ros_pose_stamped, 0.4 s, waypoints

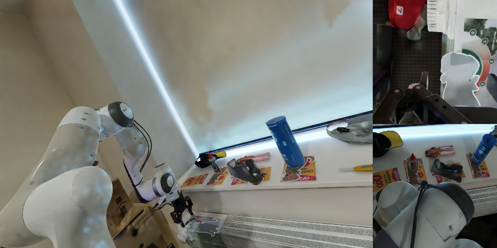R 392 322 -116, -2 0 -100, 99 14 -2, 78. Camera 44 -459 400, 64 77 -4, 67 -59 -45
pose: {position: {x: 0.3923, y: 0.3219, z: -0.1158}, orientation: {x: -0.656, y: -0.754, z: 0.005, w: 0.009}}
gripper: {position: 0.0779}

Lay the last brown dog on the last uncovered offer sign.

pose: {position: {x: 0.4053, y: 0.3238, z: -0.1638}, orientation: {x: -0.663, y: -0.748, z: 0.001, w: 0.000}}
gripper: {position: 0.0778}
